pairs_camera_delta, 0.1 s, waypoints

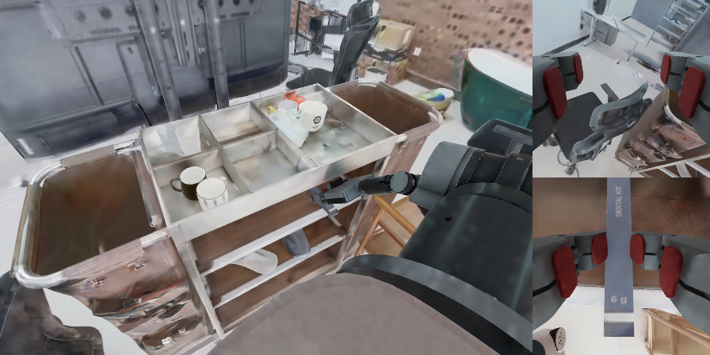R 214 67 1045, -32 13 94, 86 -36 35, 27. L -594 301 37, -66 -22 72, 58 -76 30, 106. Base. Head -45 45. Camera 952, 1 -71 -71

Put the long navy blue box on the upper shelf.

R: position x=-11 y=-11 z=+15 rotation rx=+2.6 ry=-1.3 rz=+1.4 grip=-1 | L: position x=+0 y=+0 z=+0 rotation rx=-0.1 ry=-0.5 rz=-0.3 | base forward=+0 left=+0 turn_left=+0.1 | head pan=+0.2 tilt=+0.1
